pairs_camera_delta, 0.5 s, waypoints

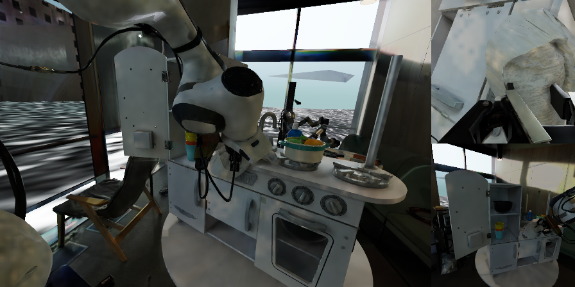R 65 56 591, 7 48 88, 13 -88 47, 45. Camera 660, 3 -97 -24

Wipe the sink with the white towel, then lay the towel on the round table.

position x=+6 y=-1 z=+6 rotation rx=-0.2 ry=-0.8 rz=-1.0 grip=-45
